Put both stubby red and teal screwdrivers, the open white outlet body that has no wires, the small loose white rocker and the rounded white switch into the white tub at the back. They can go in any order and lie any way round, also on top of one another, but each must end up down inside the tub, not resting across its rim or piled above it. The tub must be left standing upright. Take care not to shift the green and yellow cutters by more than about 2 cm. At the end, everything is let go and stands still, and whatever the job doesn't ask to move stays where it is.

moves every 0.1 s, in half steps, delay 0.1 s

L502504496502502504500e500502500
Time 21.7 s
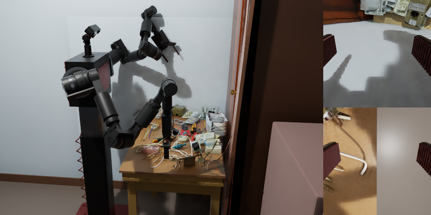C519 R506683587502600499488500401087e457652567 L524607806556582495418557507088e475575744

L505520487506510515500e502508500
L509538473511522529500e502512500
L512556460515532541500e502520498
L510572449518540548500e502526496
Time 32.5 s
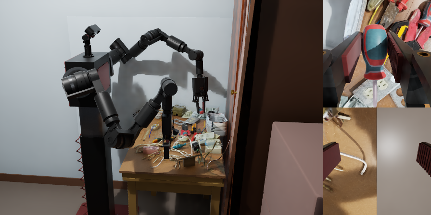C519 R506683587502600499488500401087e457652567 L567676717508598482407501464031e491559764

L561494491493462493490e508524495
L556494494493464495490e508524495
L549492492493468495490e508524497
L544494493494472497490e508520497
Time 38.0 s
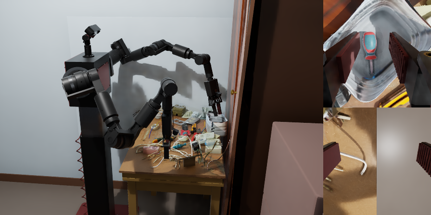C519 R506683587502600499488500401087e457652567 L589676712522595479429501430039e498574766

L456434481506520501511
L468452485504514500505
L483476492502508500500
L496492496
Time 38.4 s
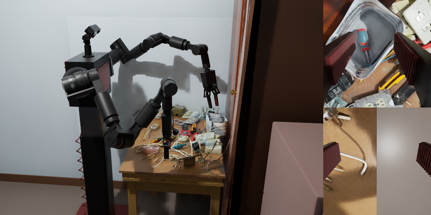C519 R506683587502600499488500401087e457652567 L582664710520596480420504440049e494564765

hold
hold
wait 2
L476520487504512502500e495506491
L414568453516542502500e482512466
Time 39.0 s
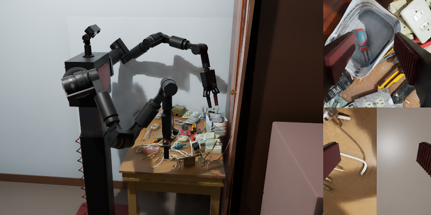C519 R506683587502600499488500401087e457652567 L581664708519596480418504443049e492564762

L343620425527574505500e465518442
L298642420531592509500e454524431
L302630442527586509500e455524437
L361588467519558506500e465516458
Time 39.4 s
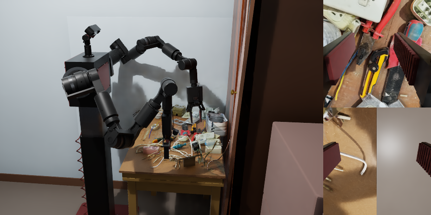C519 R506683587502600499488500401087e457652567 L548688695506599491400506494049e487567754

L443534490508522503500e484506482
L490506499
hold
hold
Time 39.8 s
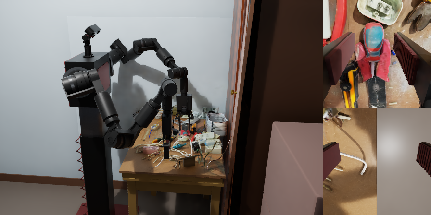C519 R506683587502600499488500401087e457652567 L536696693503600497401504513049e483570749

hold
L502506496500508498508
L503514492500514498508
L503520494500508500507
L502524496e521518512
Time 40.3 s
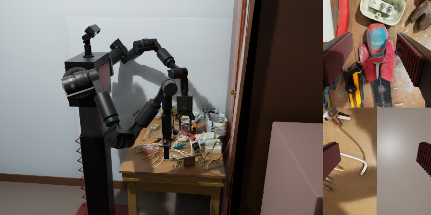C519 R506683587502600499488500401087e457652567 L537697692504600496402505518055e484571749

L500524498e522516514
L496524496
L500520500
L500522500
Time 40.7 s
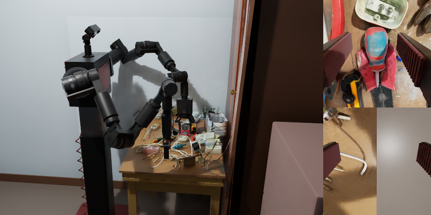C519 R506683587502600499488500401087e457652567 L537702691504600496402504519056e486575750

L500520500
L500516500e518512514
L500508500500500500460e516506514
L496504498498502500460
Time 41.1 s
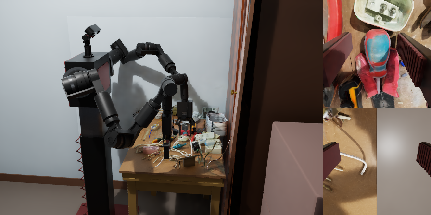C519 R506683587502600499488500401087e457652567 L537705691504600496402505519051e488578751

L500500500500500500460
L500500500500500500469
L500500500500500500469
L500500500500500500469
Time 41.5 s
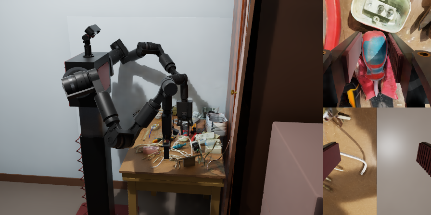C519 R506683587502600499488500401087e457652567 L536706691504600496402504519032e489577751

L502470500
L502440502
L521418504494490501490
L535408506488482501490
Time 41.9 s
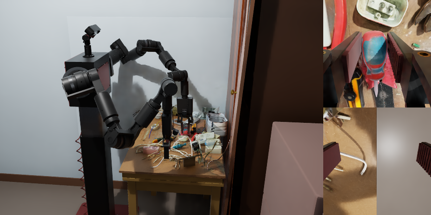C519 R506683587502600499488500401087e457652567 L537698691504600495402504518032e489573753

L549408511484476502490e529446559
L558412512480474504490e531454565
L546434511484480504490
L531454507490486501490
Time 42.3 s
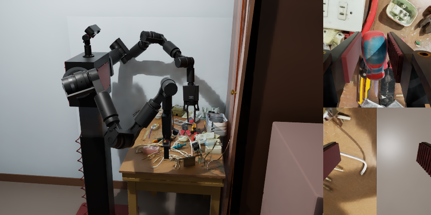C519 R506683587502600499488500401087e457652567 L548679694503599483400503499032e493562763

L517478504496492500490
L504494502
hold
hold
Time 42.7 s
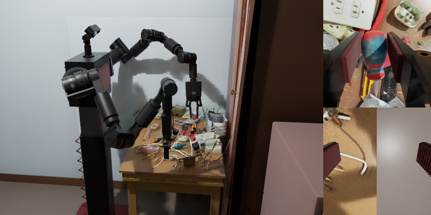C519 R506683587502600499488500401087e457652567 L550676695504598483400503496032e494561766

hold
L510500501496496502490e504502504
L537498508491484505490e511512511
L573494520485468508490e520522520
L602488527477458509490e527532525
L618480533473454507490e527536529
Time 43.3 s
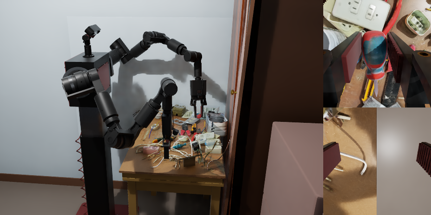C519 R506683587502600499488500401087e457652567 L560675696503596474402497480032e497564768

L623474536474456503490e528538531
L613470536476466501490e523538528
L590472530482474498490e519532522
L555482520490484497490e510518513
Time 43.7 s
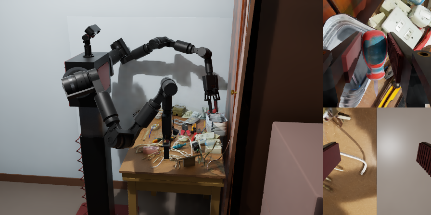C519 R506683587502600499488500401087e457652567 L583669702510590458412489455032e502571774

L521494510496494498490e505508506
L504500502
hold
hold
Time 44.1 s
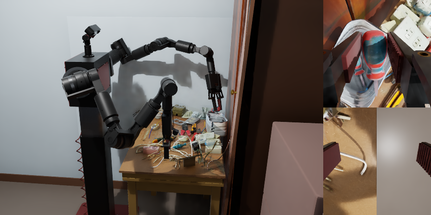C519 R506683587502600499488500401087e457652567 L588667704513588455414488450032e503572775

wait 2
L502508500
L502520500
L502526500
L502526500
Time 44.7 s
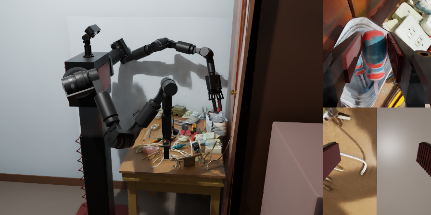C519 R506683587502600499488500401087e457652567 L589669705513589455414488450032e503573775

L502524500
L502524500
L502526500
L502526500
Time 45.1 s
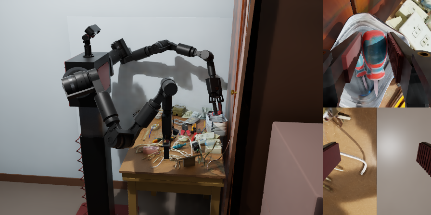C519 R506683587502600499488500401087e457652567 L590674705513588455414488450032e504577776

L502526500
L502526500
L500526500
L500524500
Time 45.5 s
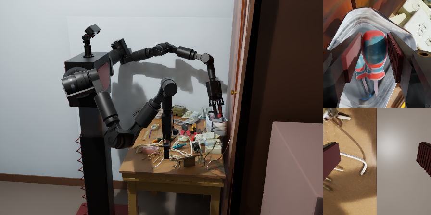C519 R506683587502600499488500401087e457652567 L590679705513588455414488450032e505581776

L500524500e504528502
L500526500e504530502
L500526500e504530504
L500526500e504530504
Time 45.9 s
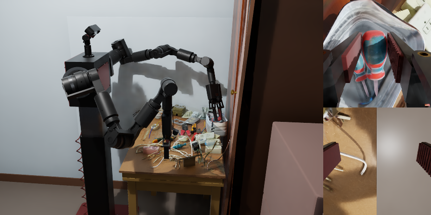C519 R506683587502600499488500401087e457652567 L590685705513588455414488450032e505585775

L500526500e504530504
L500526500e505530506
L498526500
L498526500
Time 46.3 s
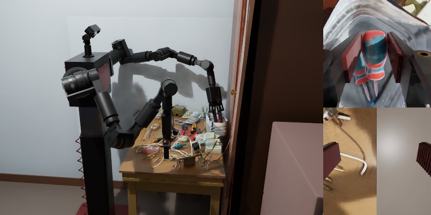C519 R506683587502600499488500401087e457652567 L591689705514588455414488450032e506589775

L500526500e503534506
L500526500e503538506
L498524500
L498522500
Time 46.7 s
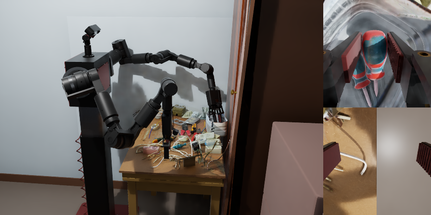C519 R506683587502600499488500401087e457652567 L591694705514588455414488450032e506594776

L498512500500500502514e503524508
L500504500500500502508e503514506
L500502500500500500507
hold
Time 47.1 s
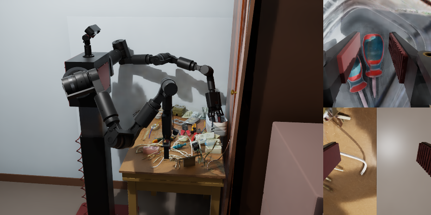C519 R506683587502600499488500401087e457652567 L589697704512589455414487451037e506598776

hold
hold
hold
L500476500
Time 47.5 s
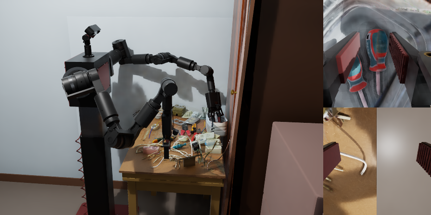C519 R506683587502600499488500401087e457652567 L589697704513589455414487451038e506596776

L500450500
L502424498
L502408498
L485414490502508498507
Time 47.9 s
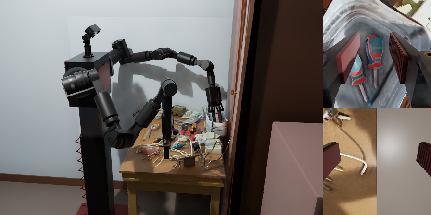C519 R506683587502600499488500401087e457652567 L589686704513589456414488451038e506587776

L470420481506516495507
L472442483506514495509e479452478
L480462486504512496505
L489484491502506498500
